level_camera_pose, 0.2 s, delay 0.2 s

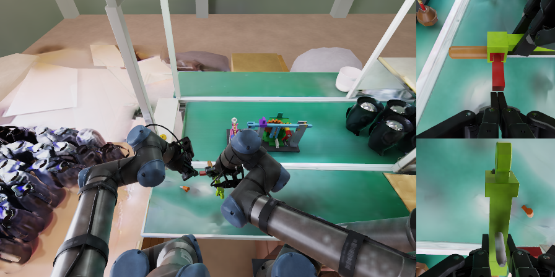R 24 736 426, -26 95 17, -95 -22 -24, 19. L -62 736 439, 53 85 7, 25 -7 -97, 2. Camera 914, -1 76 65, 100 1 0
R506684356474595517405478476019 L485684360553585507525493403002

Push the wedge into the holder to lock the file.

R506684356474595517405478476000 L486685360553585507525492403002
